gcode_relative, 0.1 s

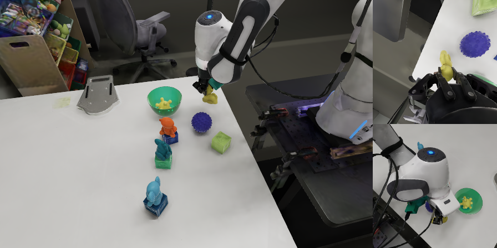R 372 -295 133, -12 -24 -96, 87 44 -22, 35. Camera 611 400 726, -14 -66 -74, -98 21 0

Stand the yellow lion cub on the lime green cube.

G91 G1 X1.1 Y9.1 Z1.4 A0.0 B0.0 C0.9 S0.0
